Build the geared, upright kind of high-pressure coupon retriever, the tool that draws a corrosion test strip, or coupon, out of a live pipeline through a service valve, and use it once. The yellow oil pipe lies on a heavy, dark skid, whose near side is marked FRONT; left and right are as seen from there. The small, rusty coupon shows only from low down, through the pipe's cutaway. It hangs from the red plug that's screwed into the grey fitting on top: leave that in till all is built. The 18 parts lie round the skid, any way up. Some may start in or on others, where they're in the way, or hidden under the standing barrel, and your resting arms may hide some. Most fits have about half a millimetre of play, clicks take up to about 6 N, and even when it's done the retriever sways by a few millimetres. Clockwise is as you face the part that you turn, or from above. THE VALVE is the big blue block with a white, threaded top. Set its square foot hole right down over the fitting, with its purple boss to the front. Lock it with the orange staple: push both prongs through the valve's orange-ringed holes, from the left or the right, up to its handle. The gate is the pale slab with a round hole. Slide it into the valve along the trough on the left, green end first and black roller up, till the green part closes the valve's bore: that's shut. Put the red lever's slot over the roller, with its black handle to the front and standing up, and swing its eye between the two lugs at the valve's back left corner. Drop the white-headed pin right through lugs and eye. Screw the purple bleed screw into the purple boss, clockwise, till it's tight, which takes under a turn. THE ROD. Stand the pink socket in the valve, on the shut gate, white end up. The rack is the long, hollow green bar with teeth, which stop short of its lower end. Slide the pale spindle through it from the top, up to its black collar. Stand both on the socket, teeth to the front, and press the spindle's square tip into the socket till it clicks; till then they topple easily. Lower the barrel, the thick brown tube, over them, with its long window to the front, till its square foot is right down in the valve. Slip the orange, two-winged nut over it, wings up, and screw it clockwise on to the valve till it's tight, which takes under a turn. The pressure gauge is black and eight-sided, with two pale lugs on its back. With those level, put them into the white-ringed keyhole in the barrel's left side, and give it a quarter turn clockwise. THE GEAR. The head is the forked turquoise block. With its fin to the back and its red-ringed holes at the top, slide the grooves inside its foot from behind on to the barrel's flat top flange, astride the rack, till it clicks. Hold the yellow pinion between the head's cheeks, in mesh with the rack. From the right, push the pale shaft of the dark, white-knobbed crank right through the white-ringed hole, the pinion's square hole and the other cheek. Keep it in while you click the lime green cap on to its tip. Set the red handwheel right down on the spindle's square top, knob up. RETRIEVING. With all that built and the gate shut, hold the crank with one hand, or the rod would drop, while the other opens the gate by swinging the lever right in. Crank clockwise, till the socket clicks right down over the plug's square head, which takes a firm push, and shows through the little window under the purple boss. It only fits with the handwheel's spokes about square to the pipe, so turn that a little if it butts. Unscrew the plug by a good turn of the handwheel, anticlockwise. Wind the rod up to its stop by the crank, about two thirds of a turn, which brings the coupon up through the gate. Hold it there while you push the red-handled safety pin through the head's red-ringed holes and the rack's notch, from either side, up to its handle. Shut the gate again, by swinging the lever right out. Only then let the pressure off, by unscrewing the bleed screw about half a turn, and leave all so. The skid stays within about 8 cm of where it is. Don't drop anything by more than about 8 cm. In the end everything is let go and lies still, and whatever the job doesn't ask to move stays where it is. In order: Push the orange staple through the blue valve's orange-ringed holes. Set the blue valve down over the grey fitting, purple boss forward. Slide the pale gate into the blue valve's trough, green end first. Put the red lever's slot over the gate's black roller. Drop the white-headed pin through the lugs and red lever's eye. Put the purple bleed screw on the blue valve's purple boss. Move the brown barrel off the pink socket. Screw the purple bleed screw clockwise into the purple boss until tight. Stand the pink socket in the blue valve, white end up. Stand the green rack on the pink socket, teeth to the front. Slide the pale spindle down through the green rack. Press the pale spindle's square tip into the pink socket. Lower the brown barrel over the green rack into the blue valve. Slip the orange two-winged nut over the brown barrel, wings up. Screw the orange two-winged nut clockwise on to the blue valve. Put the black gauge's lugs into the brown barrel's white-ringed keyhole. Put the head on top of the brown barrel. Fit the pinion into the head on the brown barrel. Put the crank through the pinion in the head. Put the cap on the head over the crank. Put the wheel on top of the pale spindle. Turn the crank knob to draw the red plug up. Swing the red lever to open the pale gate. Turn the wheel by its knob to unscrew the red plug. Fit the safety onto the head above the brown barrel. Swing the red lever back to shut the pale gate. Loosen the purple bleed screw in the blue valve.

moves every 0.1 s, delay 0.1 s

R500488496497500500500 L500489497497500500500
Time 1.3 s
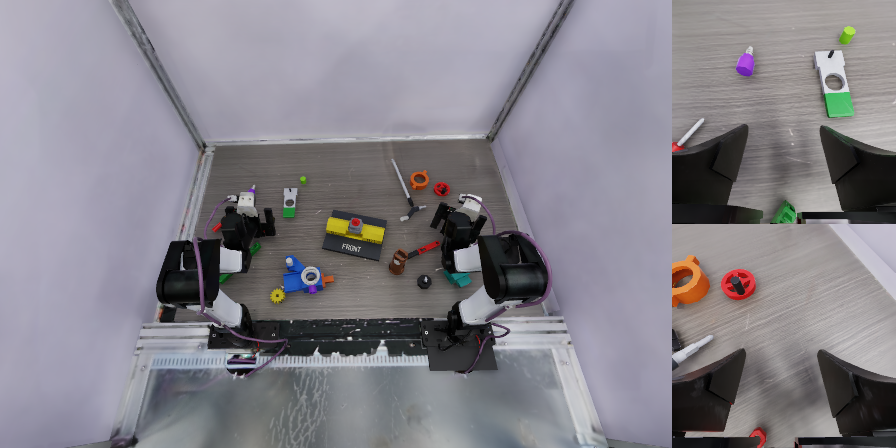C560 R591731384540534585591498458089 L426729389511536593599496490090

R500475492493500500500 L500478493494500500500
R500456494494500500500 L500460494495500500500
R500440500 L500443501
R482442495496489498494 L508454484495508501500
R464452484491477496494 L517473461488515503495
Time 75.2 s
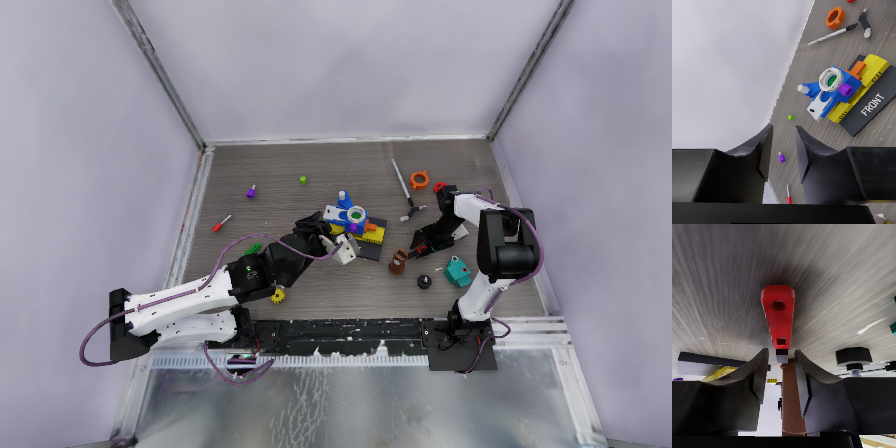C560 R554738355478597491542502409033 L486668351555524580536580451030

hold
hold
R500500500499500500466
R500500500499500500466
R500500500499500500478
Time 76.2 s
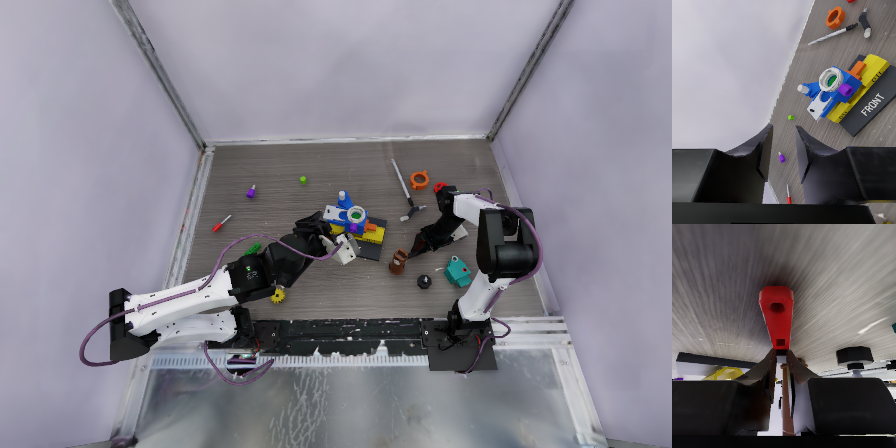C560 R553739355477597491542501409013 L486668351555524580536580451030

R501468499
R494460507506499500490
R486456512511498501490
R480451516514498503490
R484460515513499503490
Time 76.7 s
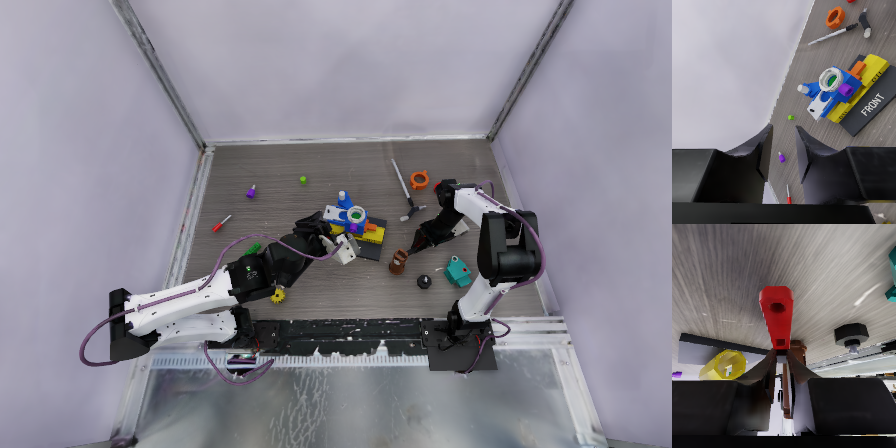C560 R551730355477597490544501410013 L486668351555524580536580451030

R481462515514499504490
R476464514514499505490
R468459517518498507490
R474462517517499507490
R473461517518499508490
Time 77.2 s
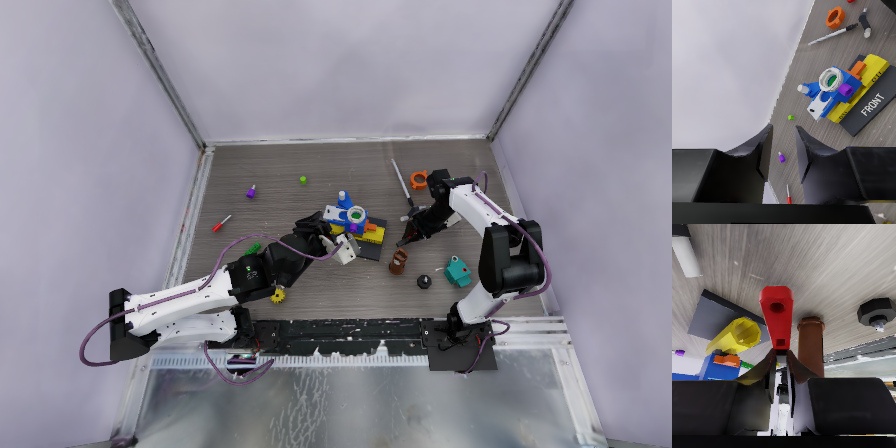C560 R542720358474597500547513413013 L486668351555524580536580451030

R470461519519498509490
R463457520522497511490
R469461519520498510490
R469458518520498511490
R467457517520498512490
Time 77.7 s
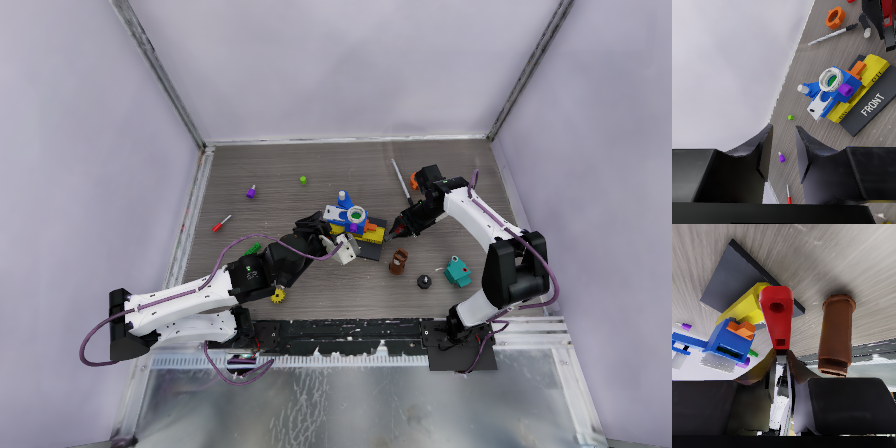C560 R532712360467594511550527418013 L486668351555524580536580451030

R460453516522496513490
R468458515520497512490
R468454514520497513490
R467452514520497515490
R460447511521496516490
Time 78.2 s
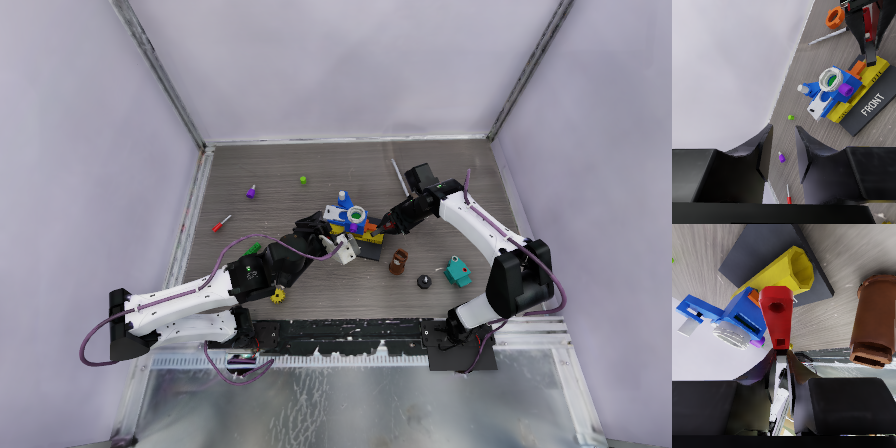C560 R522705360459589520551541424013 L486668351555524580536580451030

R467452511519497514490
R467448510519496515490
R467446509519496517490
R461441507520494518490
R468447507518496516490
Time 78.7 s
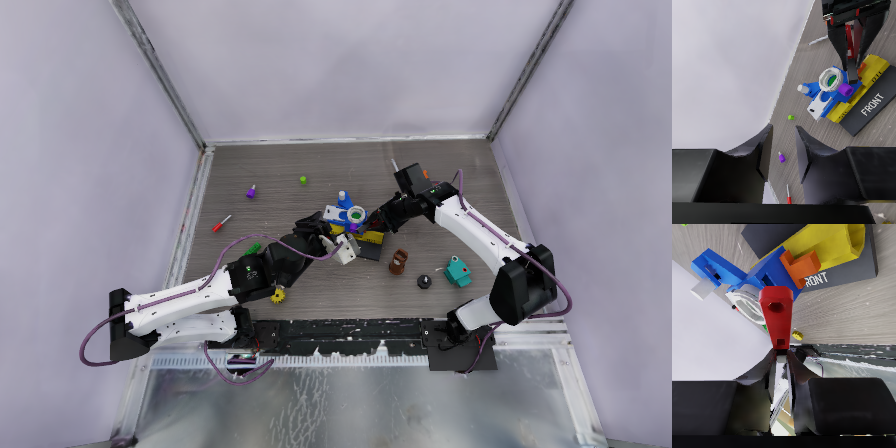C560 R510697360449582526550553432013 L486668351555524580536580451030

R470444508518496517490
R473445509518496517490
R473445507517495517490
R474445506517495516490
R478447509516496515490
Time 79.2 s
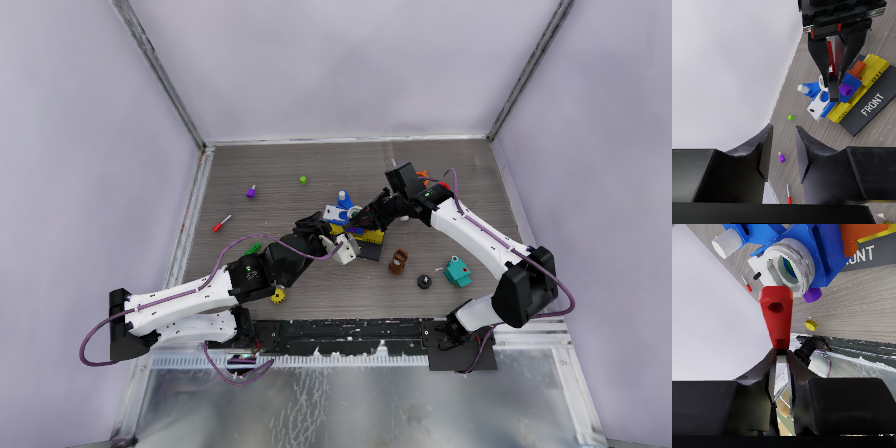C560 R501689359439573529548564440013 L486668351555524580536580451030

R482451510515497514490
R484454511514497513490
R486458511513498512490
R486461510512498511490
R487463510511498510490
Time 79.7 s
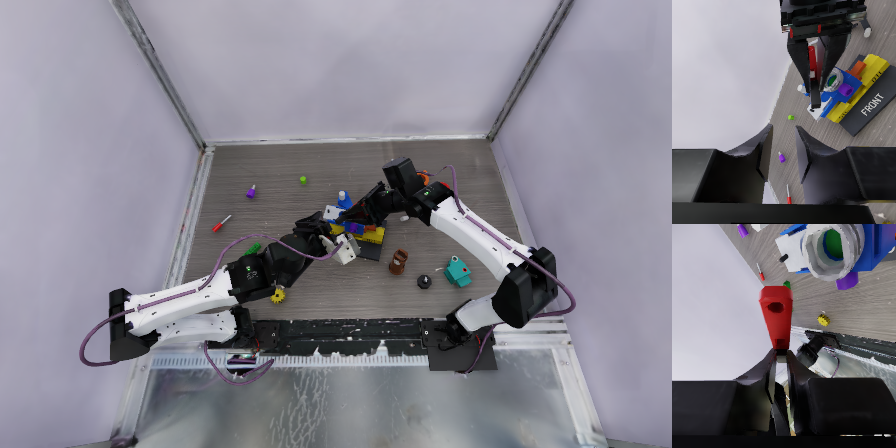C560 R497683360433567531545570445013 L486668351555524580536580451030

R487465510511497510490
R487466511511497510490
R489469509510498509490
R491471508510498508490
R492471507510499508490
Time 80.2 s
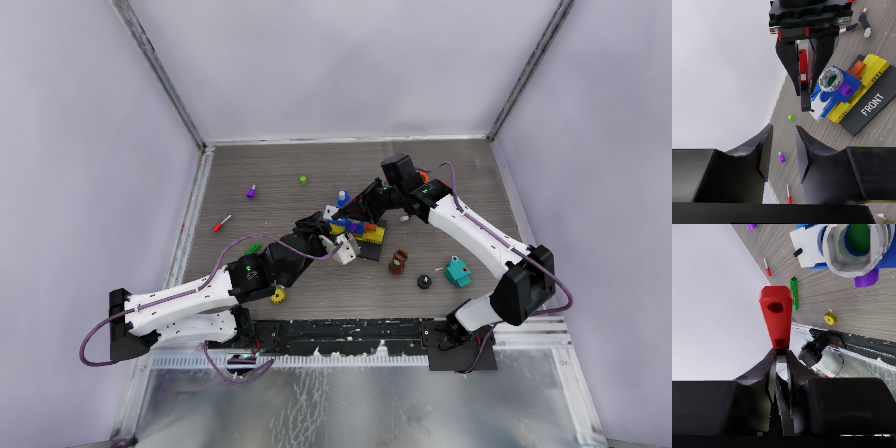C560 R495680361430564531543573447013 L486668351555524580536580451030

R493472507510499508490
R493472508510499507490
R494473508509499507490
R494474507509499507490
R496481505507499506490
R498489502505500503490
